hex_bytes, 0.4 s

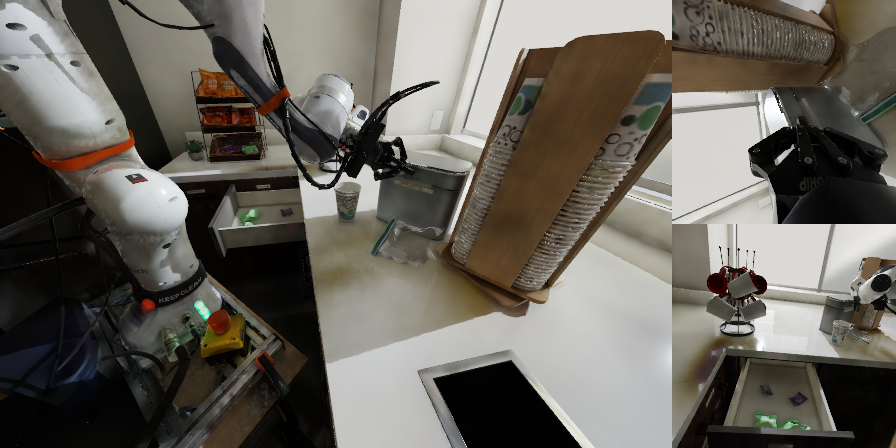R 207 208 591, 90 43 -3, -43 90 0, 2. Camera 412, 0 55 84, 100 -1 0

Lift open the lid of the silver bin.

7EA61D731800800800FA0
